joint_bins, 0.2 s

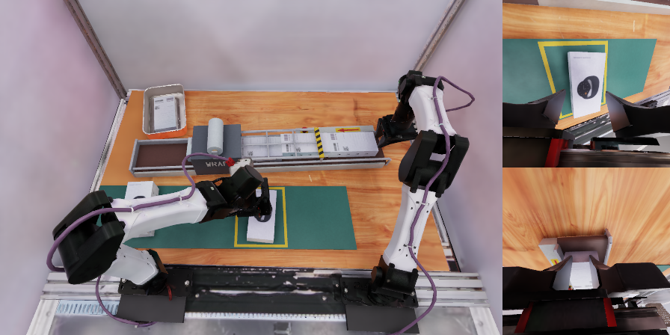R joints -11 138 130 -77 6 76, 471 -380 68, 3 -12 -99, -100 -4 -2, 36. L joints -52 83 45 -16 -9 -52, 211 33 68, 47 -35 -81, -5 -93 38, 86. Camera -111 20 855, 50 4 -86, 5 -100 -2

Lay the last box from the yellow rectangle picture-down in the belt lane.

136 124 120 131 126 136 108 125 134 132 123 123 126 255
